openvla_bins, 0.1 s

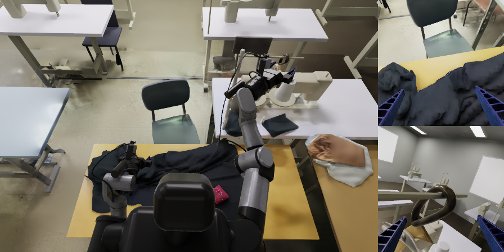R 435 -277 976, 73 -65 21, 58 43 -69, 103. L -267 161 1163, 10 -30 95, 99 12 -7, 103. Camera 1297, 1 -56 -83

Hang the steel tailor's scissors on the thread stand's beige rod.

123 135 126 128 128 128 255 128 128 128 128 128 128 255
